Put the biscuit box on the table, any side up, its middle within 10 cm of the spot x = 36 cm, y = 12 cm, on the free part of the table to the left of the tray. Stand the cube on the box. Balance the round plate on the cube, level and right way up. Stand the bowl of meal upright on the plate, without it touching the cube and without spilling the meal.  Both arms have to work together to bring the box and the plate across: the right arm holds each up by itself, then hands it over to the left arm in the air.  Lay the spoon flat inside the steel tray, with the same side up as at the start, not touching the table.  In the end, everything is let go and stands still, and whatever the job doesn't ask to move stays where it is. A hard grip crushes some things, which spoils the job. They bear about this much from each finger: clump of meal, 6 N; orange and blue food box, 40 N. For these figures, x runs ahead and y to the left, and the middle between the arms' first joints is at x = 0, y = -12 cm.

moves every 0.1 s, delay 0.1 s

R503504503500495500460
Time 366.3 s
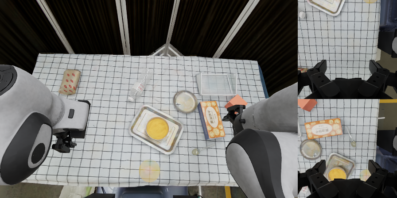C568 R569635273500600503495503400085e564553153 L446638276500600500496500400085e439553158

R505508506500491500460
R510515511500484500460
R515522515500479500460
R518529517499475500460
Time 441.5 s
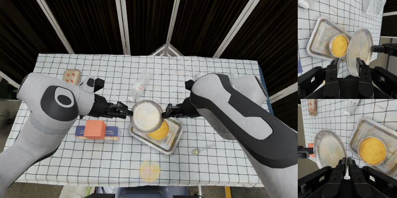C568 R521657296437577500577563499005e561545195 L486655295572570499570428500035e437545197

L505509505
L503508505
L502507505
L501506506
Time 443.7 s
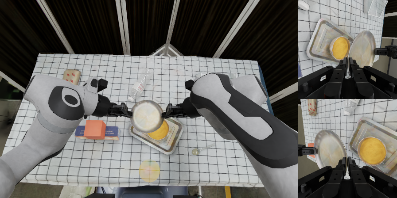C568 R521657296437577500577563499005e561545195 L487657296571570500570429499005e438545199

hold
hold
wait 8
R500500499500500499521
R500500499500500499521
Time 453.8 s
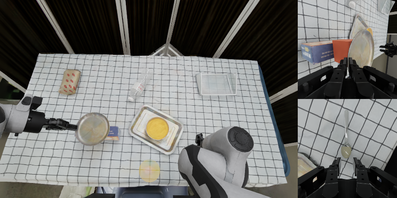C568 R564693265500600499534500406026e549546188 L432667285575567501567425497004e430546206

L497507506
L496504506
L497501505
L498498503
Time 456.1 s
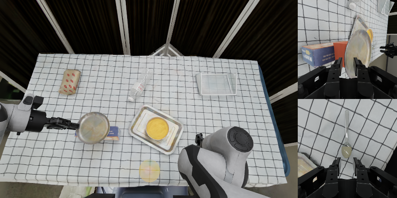C568 R564693265500600500534500406026e549546188 L432669287575566501566425496024e430547209

L498502501
L498502501
L498502500
L498502500
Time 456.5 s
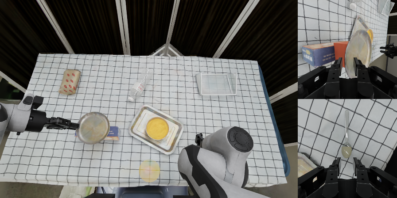C568 R564693265500600500534500406026e549546188 L432669287575566502566425497024e430547209

hold
L490492500
L481482500499500501500
L484464501499501509500
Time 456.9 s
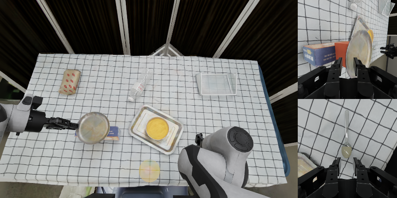C568 R564693265500600500534500406026e549546188 L431669287575566502567425498024e430546208

L491447501498501516500
L512451503499502519500
L532462507501502520500
L545480505501502519500
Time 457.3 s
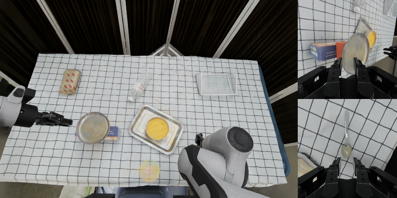C568 R564693265500600500534500406026e549546188 L429658289566575502575434500024e431545199

L551498502499502518500
L550508501498502517500
L547512502498503517500
L532509501499503513500
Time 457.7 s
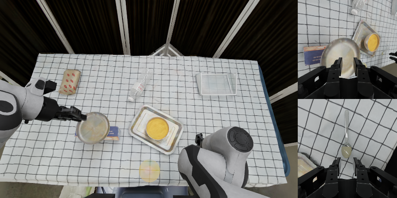C568 R564693265500600500534500406026e549546188 L444655292553585502585447500024e435545188

L532507503499503513500
L533506504499502513500
L538506505499502515500
L532504503499502512500
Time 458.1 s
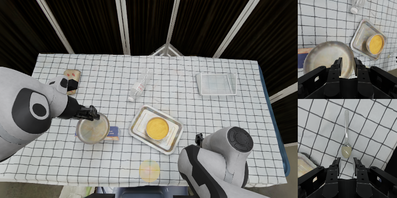C568 R564693265500600500534500406026e549546188 L454657293542591502591458501024e437545187

L535506504499502513500
L535509505499502513500
L539512507499502514500
L532512506499503511500
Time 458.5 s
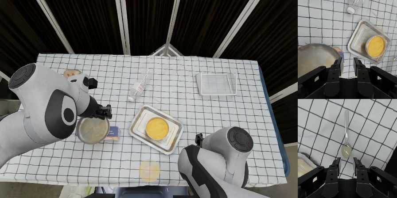C568 R564693265500600500534500406026e549546188 L466658295532595502595468501024e440545188

L534517506498503511500
L534521508498503510500
L539524510498502511500
L533520510498503509500
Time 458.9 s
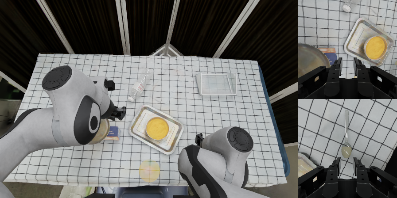C568 R564693265500600500534500406026e549546188 L476661294523597502597477501024e442545190

L535524509498503507500
L535528508498503506500
L538532506498502506500
L531528506498502505500
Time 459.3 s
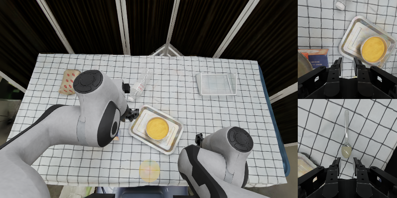C568 R564693265500600500534500406026e549546188 L485667294517598502598483501024e445545196

L532530504498503503500
L530529504499503502500
L528529504499503502500
L526528503499503502500
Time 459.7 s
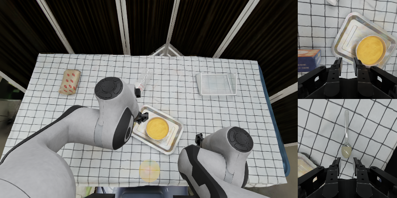C568 R564693265500600500534500406026e549546188 L493674293515599501599485501024e448545203

L524524503499503502500
L521521504499502502500
L518517504
L516515504499502501500
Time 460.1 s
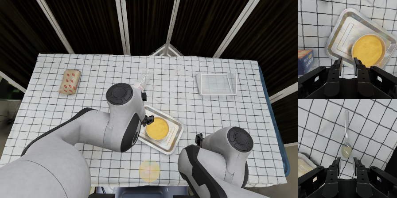C568 R564693265500600500534500406026e549546188 L498680292515599501599485501024e450546208

L515514504499503501500
L515513504499503501500
L515513504499503501500
L516513504499503501500
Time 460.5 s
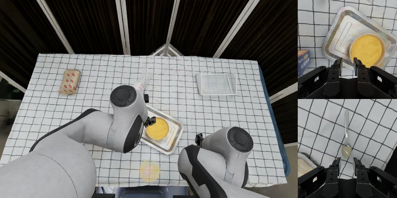C568 R564693265500600500534500406026e549546188 L500682292515599501599485501024e451547210

L514512504499503501500
L511510505
L509508505
L508507505
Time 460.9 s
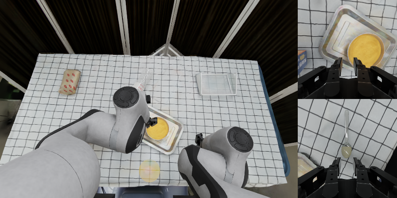C568 R564693265500600500534500406026e549546188 L502683291515599501599485501024e451547212

L508506505
L508506505
L508506504
L506506503
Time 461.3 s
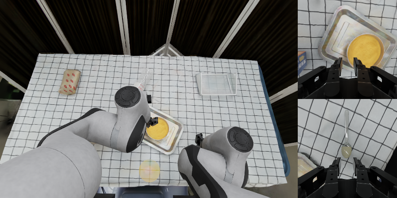C568 R564693265500600500534500406026e549546188 L503684292515599501599485500024e452548213

L503504502
hold
L498499500
L497497500
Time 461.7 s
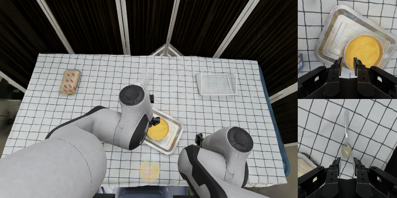C568 R564693265500600500534500406026e549546188 L504686293514599499599486499024e452548216

L497497499
L497497499
L497497499
L497497499
L497497499
L498497499
L498497499
L499497498
L499498498
L499499497
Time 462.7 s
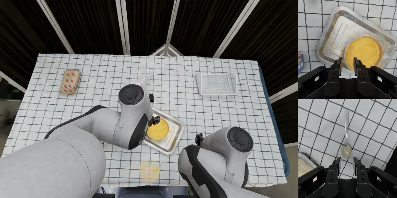C568 R564693265500600500534500406026e549546188 L504685293514599500599486499024e452548216

L498501496
L499501496
L499501497
hold
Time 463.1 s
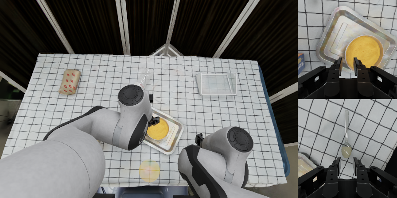C568 R564693265500600500534500406026e549546188 L504685293514599500599486499024e452548215

hold
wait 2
R508507504 L501510500
R516514507 L500520501
R525523510 L500525501
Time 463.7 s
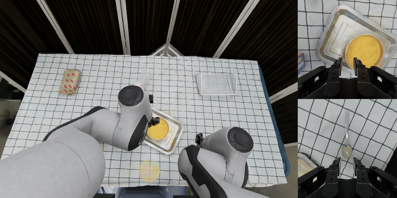C568 R565693265500600501534501406026e550546189 L503685292514599500599486499024e452548215

R529529511 L501528503
R523528510498501502500 L503526504
R517527511498501504500 L504523506
R511522513498501504500 L504519506
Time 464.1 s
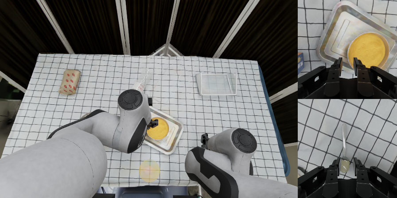C568 R573699266503600501533500406026e556546199 L503690291514599500599486499024e453549218

R510518514499500503500 L504517507
R507513513499500503500 L504514507
R505512511499500503500 L504515507
R504511510 L504517507
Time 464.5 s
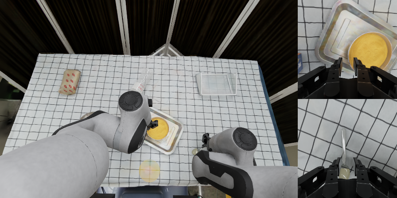C568 R576704267502600500533500406026e566547208 L503692291513599500599486499024e453550220

R504508509 L504516507
R505509508 L504518507
R506510508 L504519507
R506509507 L504517507
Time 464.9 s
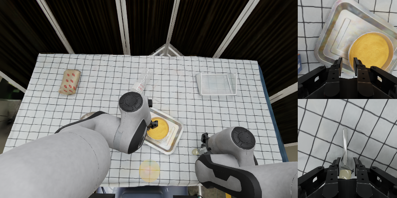C568 R575706268502600500534500406026e570547211 L503693291514599500599486498024e454550221

R504511507 L504515507
R503512507 L504513507
R502510508 L504511507
R503508508 L504510507
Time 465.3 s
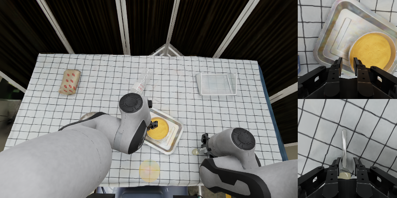C568 R576708268501600500533500406026e575549213 L503695291514599500599486498024e454551223

R504505508 L504507506
R505503508 L503504505
R505502507 L502501503
R505502507 L501498502
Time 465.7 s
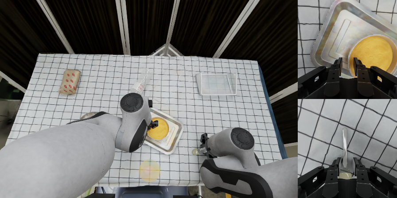C568 R575709268500600500533500406026e576549215 L504698293514599500599486499024e455552226

R505503506 L500497500
R504503504 L499497499
R502503501 L498498498
L498498498
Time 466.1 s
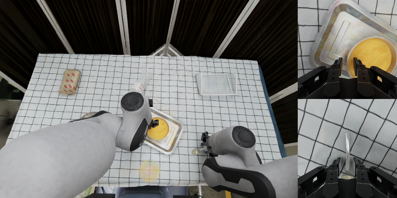C568 R577709270500600501533501406026e578550216 L504698293514599500599486499024e455553227

L498498498
R501499498 L498498498
R501498499 L498498498
R501498499 L498498498
